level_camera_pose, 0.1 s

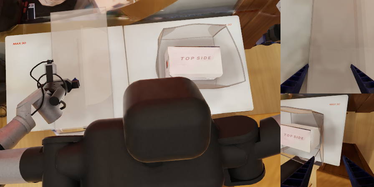R 460 979 349, -30 95 8, 95 28 17, 67. L -344 1224 258, -2 84 54, 99 -4 11, 102. Camera 1239, 0 99 16, 100 0 0
R615745337470595508595528517067 L414806314498584554599496511102

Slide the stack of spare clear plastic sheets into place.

R615745337470595508595528517068 L418806315499583555599494511101
